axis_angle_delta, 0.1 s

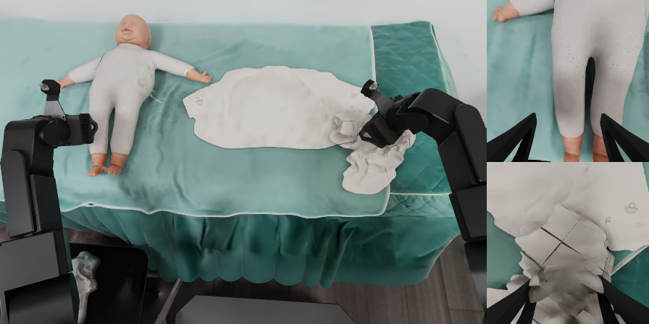R 591 -232 63, 27 33 -90, 77 -64 0, 60. L 541 470 108, 58 5 -81, 8 -100 0, 67. Camera 189 19 738, 40 7 -91, 7 -100 -5

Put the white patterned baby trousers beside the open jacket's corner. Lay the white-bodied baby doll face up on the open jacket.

right position: 0.0 0.0 0.0; gripper: 2.7
left gripper: 6.8
